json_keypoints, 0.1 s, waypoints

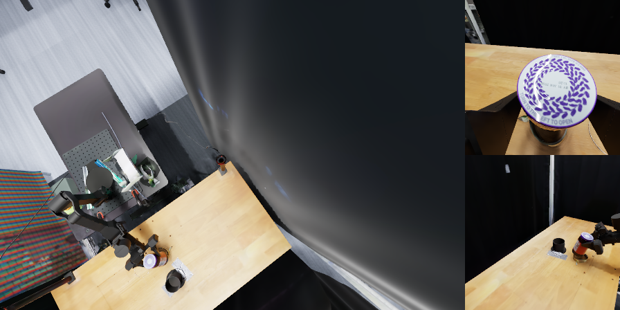R 435 106 131, 88 21 -42, 24 -97 0, 67. Camera 369 606 1264, -15 9 -98, 53 85 0
{"arm": {"points": [329.7, 80.6, 181.4, 425.2, 148.4, 130.6, 445.6, 63.9, 130.6]}}

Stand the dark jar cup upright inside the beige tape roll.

{"arm": {"points": [311.8, 76.4, 168.2, 410.6, 124.3, 114.6, 421.6, 78.8, 114.6]}}
